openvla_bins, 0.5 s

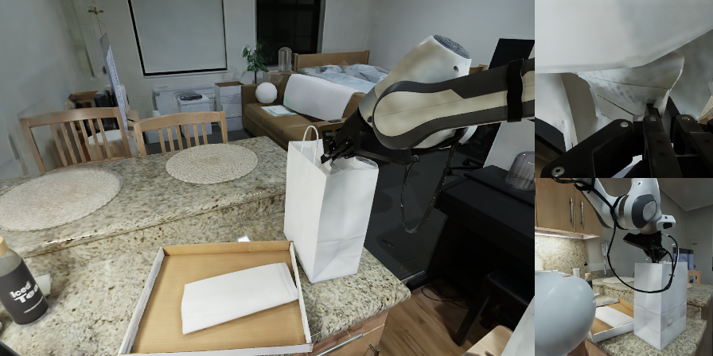R 153 -49 717, -41 47 78, -91 -18 -37, 9. Camera 649, 0 -87 -49

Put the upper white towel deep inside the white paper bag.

128 139 134 127 128 128 0
